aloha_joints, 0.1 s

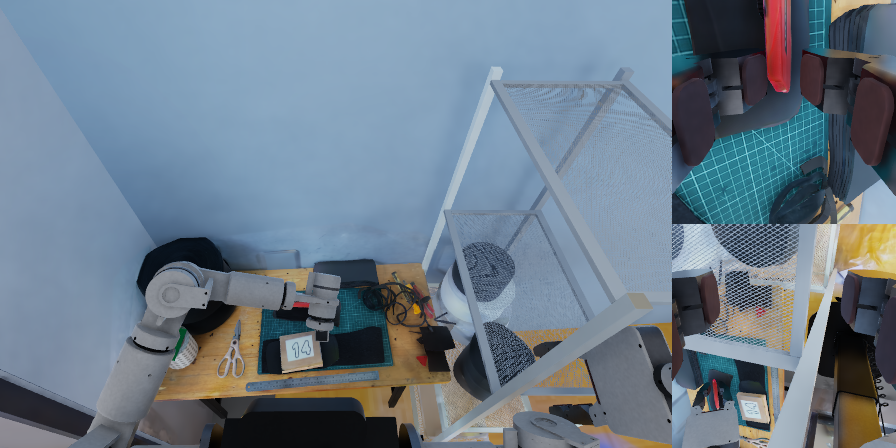R joints 125 64 78 95 -28 100 79, 172 -503 416, 27 1 -96, -96 -1 -27, 101. L joints -34 113 -163 78 -95 -73 -7, 549 -10 31, 54 -1 -84, 84 -7 54, 32. Camera -45 -36 1195, 64 -1 -77, -1 -100 1
[-0.595, 1.968, -2.846, 1.356, -1.660, -1.273, -0.130, 0.31, 2.182, 1.115, 1.365, 1.655, -0.486, 1.738, 1.384, 1.00]

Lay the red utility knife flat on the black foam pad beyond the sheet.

[-0.576, 1.934, -2.805, 1.199, -1.858, -1.263, 0.106, 0.46, 2.177, 1.117, 1.367, 1.650, -0.483, 1.737, 1.385, 1.00]
